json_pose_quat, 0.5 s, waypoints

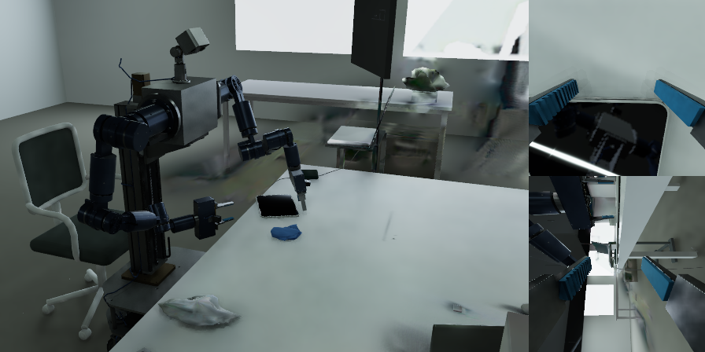R 174 47 7, 58 81 -1, 0 -1 -100, 62. L 442 186 29, 18 11 -98, 45 -89 -1, 92. Camera 953 -1675 852, -32 88 -34, 94 34 0
{"right": {"position": [0.174, 0.047, 0.007], "rotation": [0.670, -0.676, 0.217, -0.217], "gripper": 0.062}, "left": {"position": [0.442, 0.186, 0.029], "rotation": [0.030, -0.967, -0.232, -0.103], "gripper": 0.092}}

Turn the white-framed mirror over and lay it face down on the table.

{"right": {"position": [0.175, 0.047, 0.008], "rotation": [0.669, -0.676, 0.220, -0.216], "gripper": 0.061}, "left": {"position": [0.443, 0.185, 0.027], "rotation": [0.028, -0.967, -0.231, -0.101]}}
